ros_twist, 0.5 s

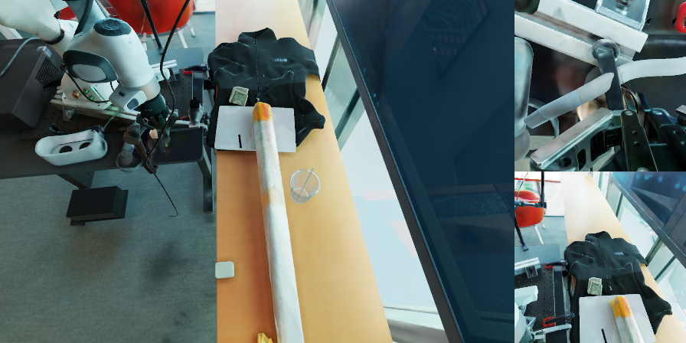R 229 -203 100, 0 -7 -100, 100 9 0, 8. Camera 511 -707 763, 3 45 -89, 100 -6 0

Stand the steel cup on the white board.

twist: {linear: {x: 0.070, y: -0.015, z: 0.015}, angular: {x: 0.00, y: 0.00, z: 0.00}}
gripper: {position: 0.000}
